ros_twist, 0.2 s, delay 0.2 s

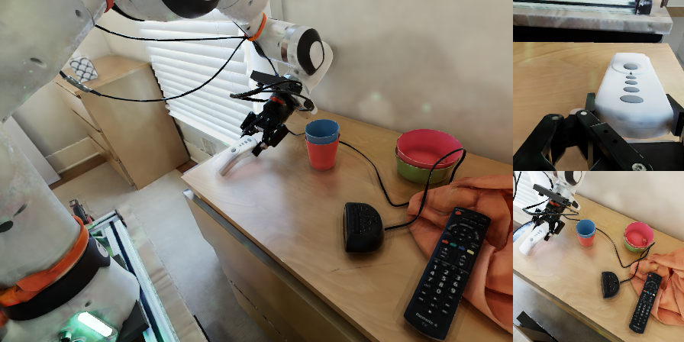R 427 165 37, -90 -6 -43, -7 100 1, 65. Camera 136 -391 441, 38 70 -61, 79 -58 -18

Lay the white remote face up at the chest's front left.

twist: {linear: {x: -0.001, y: 0.002, z: 0.004}, angular: {x: -0.02, y: -0.02, z: -0.01}}
gripper: {position: 0.088}
